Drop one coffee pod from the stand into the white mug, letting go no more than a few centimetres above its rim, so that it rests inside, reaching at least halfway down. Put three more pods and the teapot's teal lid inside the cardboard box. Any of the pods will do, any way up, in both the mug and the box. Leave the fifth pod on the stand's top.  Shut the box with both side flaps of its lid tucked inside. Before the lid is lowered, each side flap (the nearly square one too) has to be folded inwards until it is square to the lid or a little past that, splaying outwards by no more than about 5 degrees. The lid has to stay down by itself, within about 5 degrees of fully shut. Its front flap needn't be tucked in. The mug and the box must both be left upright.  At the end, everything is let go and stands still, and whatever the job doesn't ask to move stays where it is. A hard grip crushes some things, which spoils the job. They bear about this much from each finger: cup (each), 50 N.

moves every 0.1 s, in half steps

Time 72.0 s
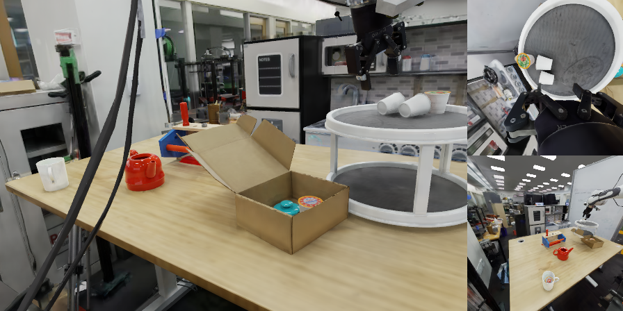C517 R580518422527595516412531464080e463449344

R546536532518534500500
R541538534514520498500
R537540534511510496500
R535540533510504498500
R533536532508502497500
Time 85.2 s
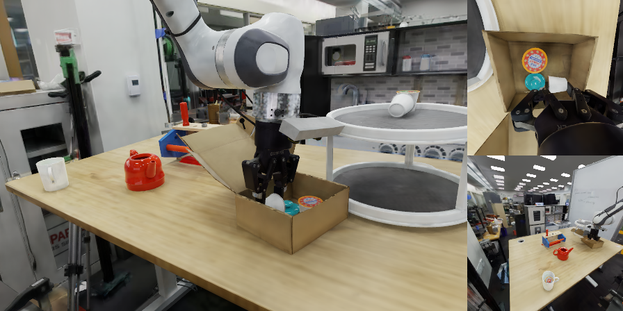C517 R512570390489599491425486436051e449431335

R503508499
R502508501
R502506501
hold
hold
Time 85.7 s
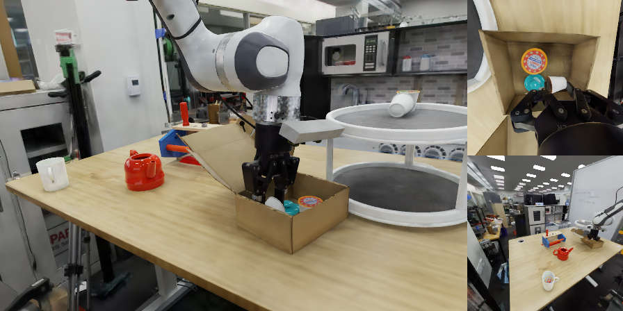C517 R512571390489599490425485436052e450432335

hold
hold
hold
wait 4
R502472501
R504444502
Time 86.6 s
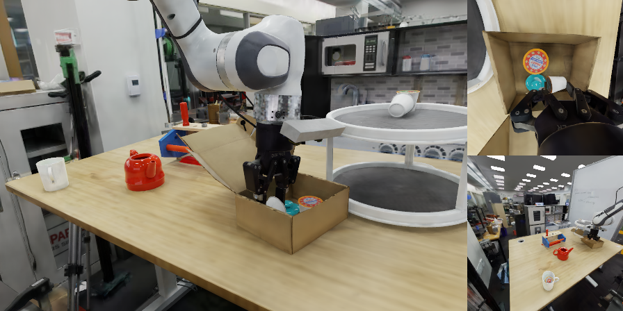C517 R513570391490599491424486436052e449431335

R505398503
R500358500499502502500
R507330504500510500500
R513320509504516497500
R531332518505530494500
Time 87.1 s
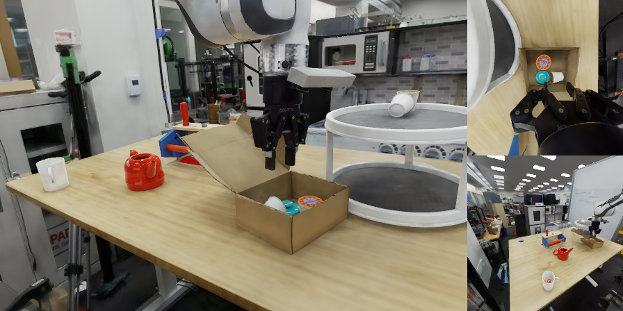C517 R520547393494599491421490440052e443426332

R548348524508542493500
R576378531512556490515
R595402538515568487515
R613430547518576487513
R624452556520582487500
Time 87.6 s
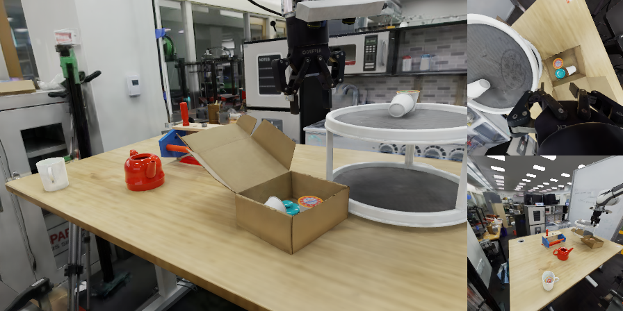C517 R538524399506600499404505474067e442425330

R635470565524586487500
R645480573530588486500
R652484576533588487500
R655484575538586487500
R653480574538584490500
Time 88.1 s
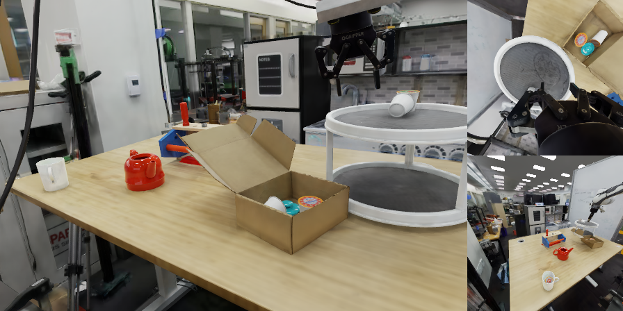C517 R564519409520598509406516532067e452434337

R650480571540580491500
R627482564537566494500
R606486555531554496500
R569492541521534497500
R539496529513518500500
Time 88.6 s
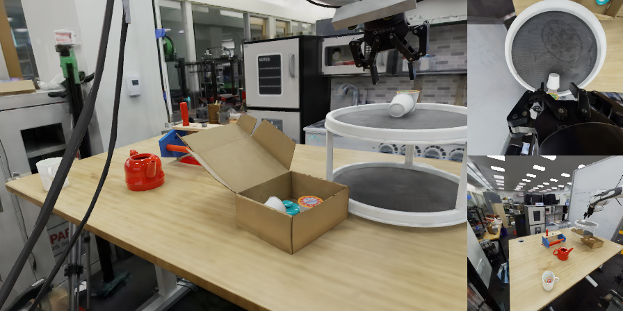C517 R584516417530594516426512566067e462446343

R519498521510508503500
R509498513507502504500
R504498506505502503500
hold
hold
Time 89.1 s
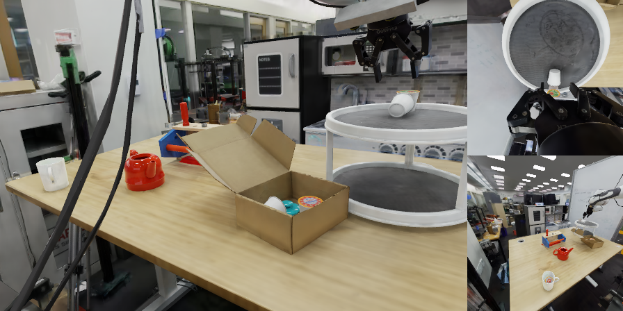C517 R586515419531593519427510568067e463448344

hold
R497502501
hold
hold
hold
hold
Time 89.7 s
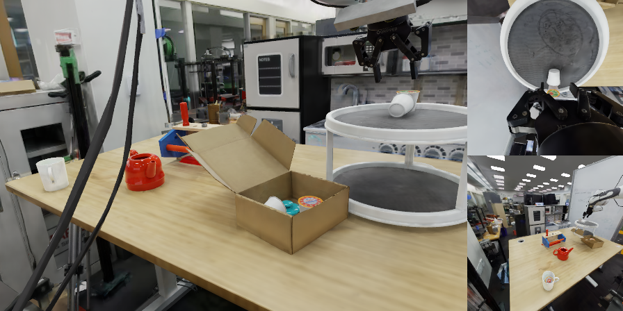C517 R586515419530593519428509568067e463449344

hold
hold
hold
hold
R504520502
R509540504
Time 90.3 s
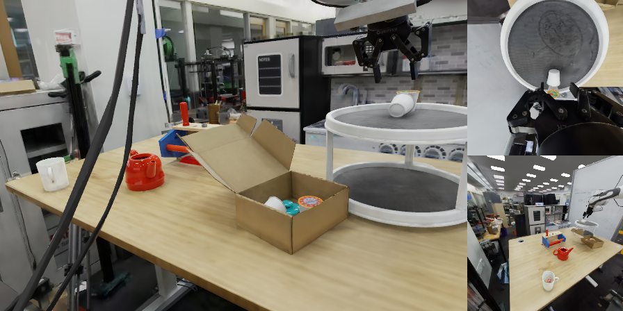C517 R585516419530594519427509568067e464449344

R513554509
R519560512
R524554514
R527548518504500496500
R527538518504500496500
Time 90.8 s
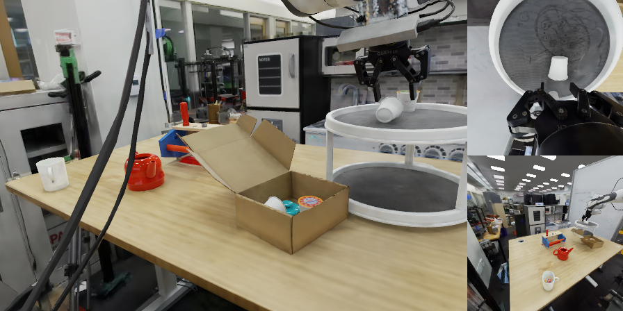C517 R586527420527595517427509568067e466454346

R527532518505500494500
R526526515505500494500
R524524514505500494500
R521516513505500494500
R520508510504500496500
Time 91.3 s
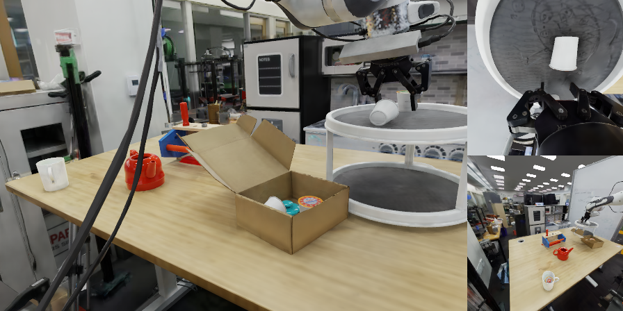C517 R588532421527595517427509568067e468458347

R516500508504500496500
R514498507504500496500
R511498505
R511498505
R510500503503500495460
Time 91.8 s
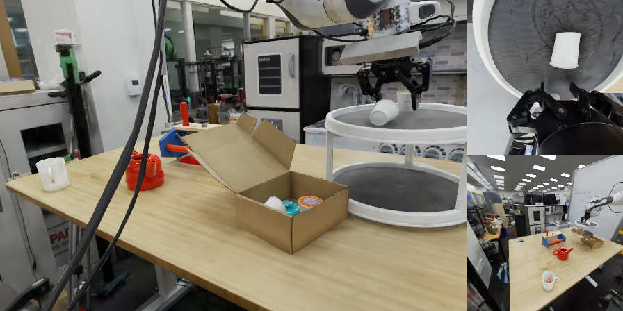C517 R589532422529594518427509568066e469459347

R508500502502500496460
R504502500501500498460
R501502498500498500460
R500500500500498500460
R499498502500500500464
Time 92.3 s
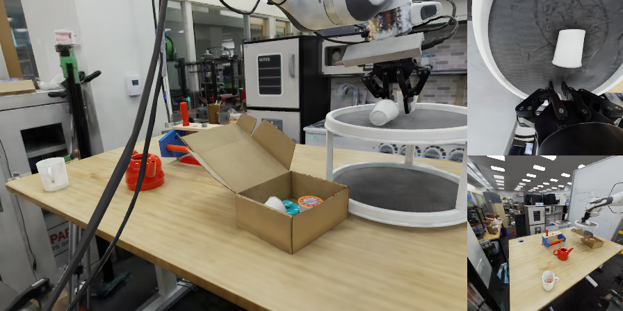C517 R590532422530594519427509568023e469459347

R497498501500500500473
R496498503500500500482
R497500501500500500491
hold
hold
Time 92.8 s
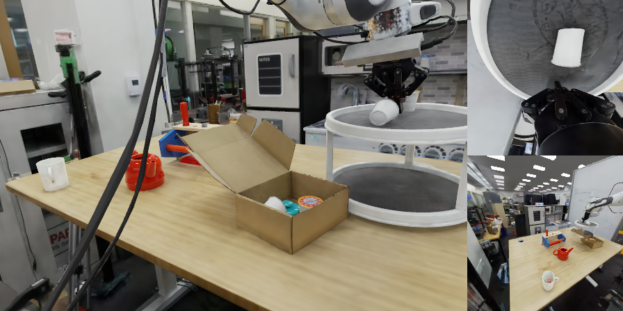C517 R590532422530594519427509568000e469459347

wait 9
R492478494500502500500
R483458489502504501500
R476448481504518506500
R468446475507532513500
R460454469509554522500
R452464462510568530500
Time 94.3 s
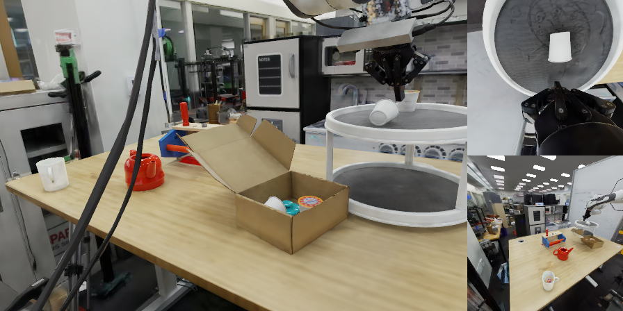C517 R589525420529594519439503579000e467455346

R448472461511578532540
R447474462511584532540
R446474464511588532540
R445474466509588531540
R447472467509590531540
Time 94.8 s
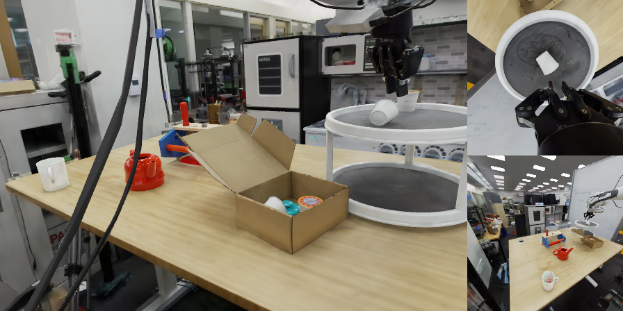C517 R583521414522597513486490599033e464451346

R447472467508590529540
R448470470506590528535
R448470470504590527526
R449470472504588527517
R452468476504586524508
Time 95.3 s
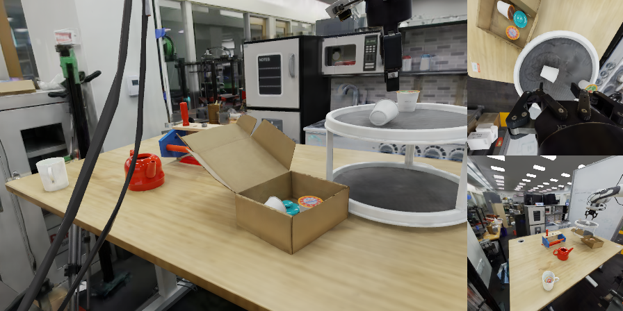C517 R577517407513599507541488590072e462448346

R458470481502572519500
R463474488501558516500
R470480498501538512500
R474484503500524509500
R479486505500514509500
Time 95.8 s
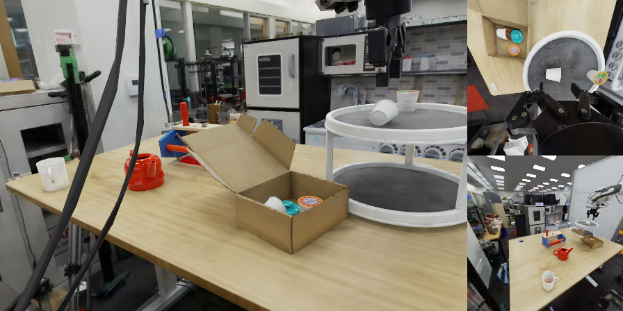C517 R574515404510599504565490575072e461447346

R479486505501508507500
R481486506501506507500
R483486507501506507500
R486488506500504504500
R493492505
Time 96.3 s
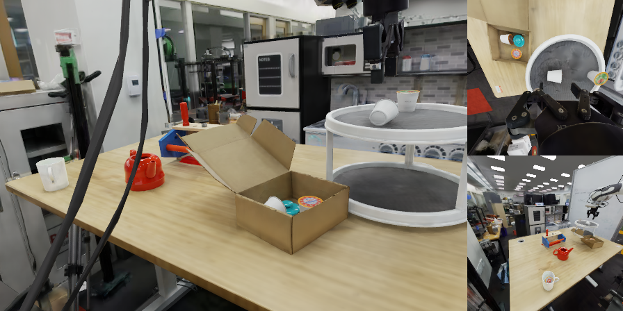C517 R572514405507600504567492573072e461447346

R496498503
hold
hold
R503502499
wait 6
R503528504
R504552504500502500500
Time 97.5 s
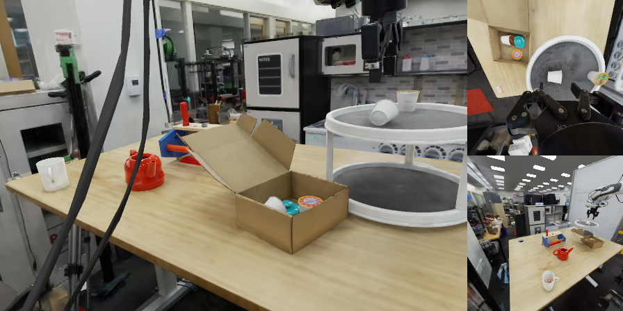C517 R572514405506600504568493573072e461448347

R505570507
R509580509
R509574509
R506564510
R504548509
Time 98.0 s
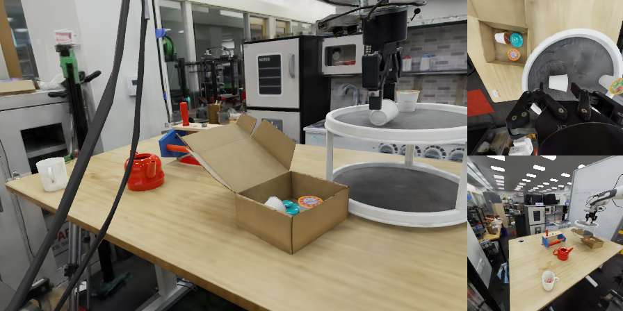C517 R573528405505600503569495573072e462451348

R504538511
R502522510504500496500
R503512508504500496500
R501506507
R501502507
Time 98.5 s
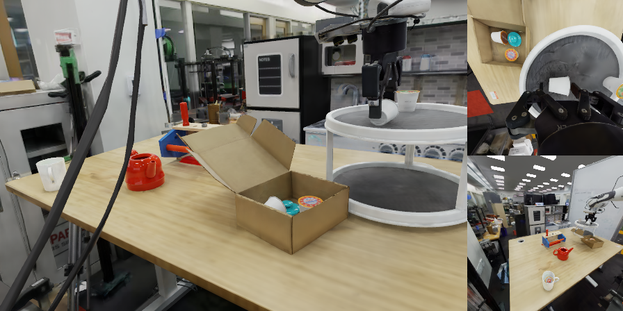C517 R573531405505600503569494572072e463452349

R501502507
R501504507
R497502505504500497460
R495500502503500499460
R494496499502500501460
